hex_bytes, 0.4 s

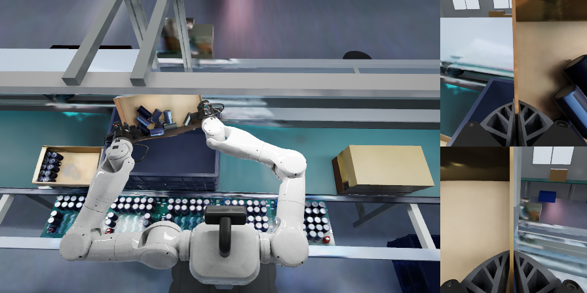R -99 848 795, -27 25 93, 96 0 28, 3. L -454 853 684, -26 33 91, 96 2 27, 3. Camera 1369, -1 84 55, 100 2 0

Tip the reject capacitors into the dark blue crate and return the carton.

86074A8337A896F81FFFF88A7458A57BD95D814FF0
